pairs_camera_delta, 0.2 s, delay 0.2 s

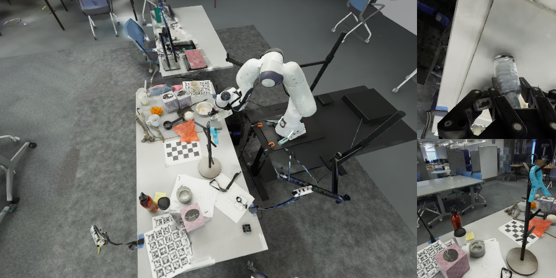R 37 -206 1607, -23 24 94, -83 47 -32, 37. Camera 1298, 0 -55 -83

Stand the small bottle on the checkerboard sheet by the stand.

position x=+4 y=-19 z=-29 rotation rx=-0.1 ry=+0.3 rz=-0.7 grip=-37
